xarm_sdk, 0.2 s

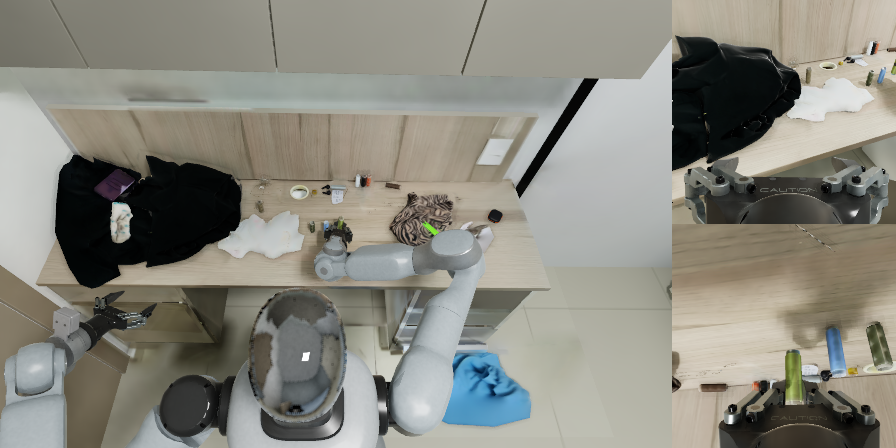R 637 -86 69, 85 -11 -52, 15 99 4, 19. L 298 460 200, 77 -28 -58, -35 -94 -1, 101. Camera -137 -37 1195, 56 -2 -83, -1 -100 2
right.set_servo_cartesian([637.2, -86.5, 68.7, 175.5, 58.5, 167.6])
right.set_gripper_position(156)
left.set_servo_cartesian([298.0, 459.7, 200.2, -179.1, -54.8, -20.9])
left.set_gripper_position(850)

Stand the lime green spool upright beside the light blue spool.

right.set_servo_cartesian([636.3, -86.6, 58.0, 179.4, 59.3, 172.6])
right.set_gripper_position(103)
